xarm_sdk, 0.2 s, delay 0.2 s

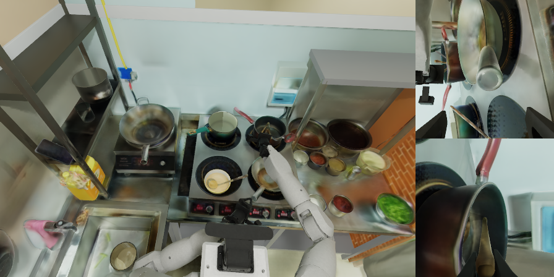R 900 -214 152, 93 0 -37, 37 -19 91, 14. L 426 -110 154, 74 -54 -40, -38 15 -91, 65. Camera -42 76 1209, 64 3 -77, 7 -100 2
right.set_servo_cartesian([899.5, -213.6, 152.0, 112.3, -9.9, 85.9])
right.set_gripper_position(132)
left.set_servo_cartesian([425.7, -110.2, 154.0, -113.5, -5.4, -123.5])
left.set_gripper_position(617)

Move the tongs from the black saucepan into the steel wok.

right.set_servo_cartesian([879.0, -211.2, 225.6, 98.9, -6.7, 88.0])
right.set_gripper_position(0)
left.set_servo_cartesian([425.8, -110.2, 154.2, -113.4, -5.4, -123.5])
left.set_gripper_position(625)
